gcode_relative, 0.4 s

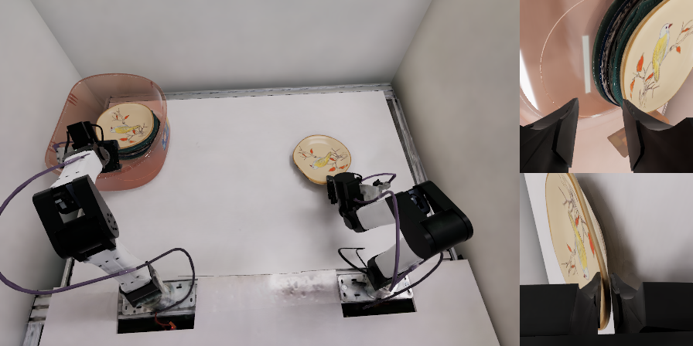R 333 -237 36, 80 -19 -57, -59 -10 -80, 8. L 419 456 104, 52 30 -80, 83 4 55, 44. Camera -133 32 940, 49 -3 -87, -6 -100 0

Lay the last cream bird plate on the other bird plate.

T1 G91 G1 X-11.6 Y-1.9 Z38.5 A-1.1 B0.4 C1.3 S0.0
T2 G91 G1 X-18.8 Y-37.8 Z82.2 A-0.1 B-8.3 C-5.6 S63.8
